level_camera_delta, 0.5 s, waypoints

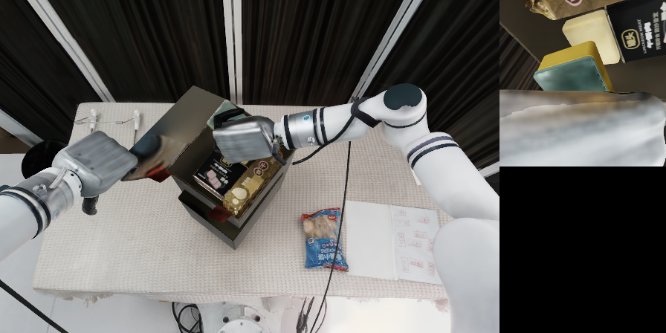R -15 535 301, -6 79 61, -87 25 -42, 58, tips -21 92 120, -33 139 138, -31 81 79, -47 80 71, -69 77 75. L -232 507 158, -12 97 -22, 47 25 85, 86, tips 11 77 134, 24 149 145, 27 77 83, 41 81 70, 58 76 64. Camera 861, 2 93 37, 100 -2 0

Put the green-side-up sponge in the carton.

R503534504501498500470t500499501 L500500500500500500497t500500500i500501500
